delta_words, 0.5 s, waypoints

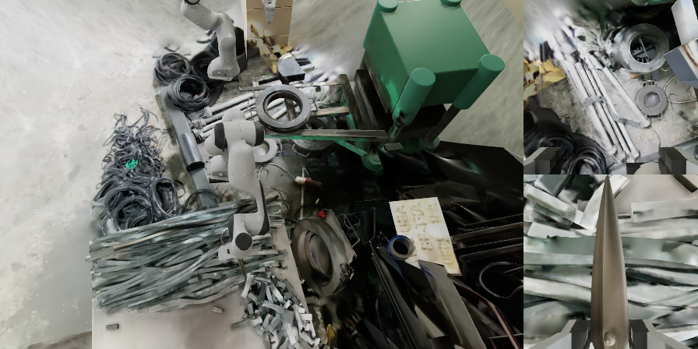R -108 1619 391, -13 99 6, -95 -11 -30, 27. L 46 1455 1862, 0 100 0, 5 0 -100, 69. Camera 1781, 0 89 45, 100 0 0

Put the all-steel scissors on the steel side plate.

R right 11 up 33 away 29 cw 1 close 8 L right 0 tipaway 0 open 1
